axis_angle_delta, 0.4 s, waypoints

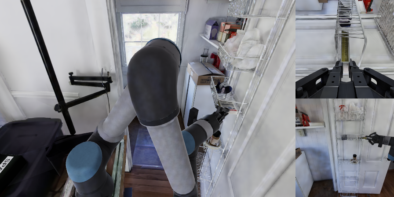R 569 181 259, 81 58 2, -2 -1 100, 10. Camera 209 -319 650, 3 85 -53, 100 -3 0

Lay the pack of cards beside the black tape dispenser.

position: 0.7 2.3 -1.0; rotation: -0.59 0.81 0.00 1.5; gripper: 3.6
